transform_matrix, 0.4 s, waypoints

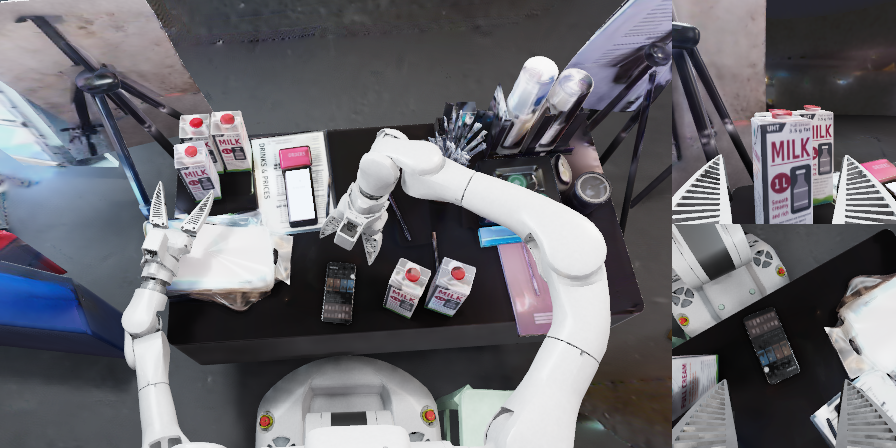R 475 -7 196, -10 19 -98, 50 86 12, 114. L 653 386 154, 98 -21 0, -21 -98 -3, 118. Camera 27 20 1324, 41 0 -91, -3 -100 -1
right matrix: -0.863 0.496 -0.096 0.475 0.474 0.860 0.191 -0.007 0.178 0.119 -0.977 0.196; gripper: 0.114
left matrix: -0.008 -0.210 0.978 0.653 -0.024 -0.977 -0.211 0.386 1.000 -0.025 0.002 0.154; gripper: 0.118

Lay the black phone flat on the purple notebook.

right matrix: -0.992 0.128 0.001 0.423 0.128 0.992 0.004 0.014 -0.001 0.004 -1.000 0.085; gripper: 0.116
left matrix: -0.008 -0.210 0.978 0.653 -0.024 -0.977 -0.210 0.386 1.000 -0.025 0.002 0.154; gripper: 0.120
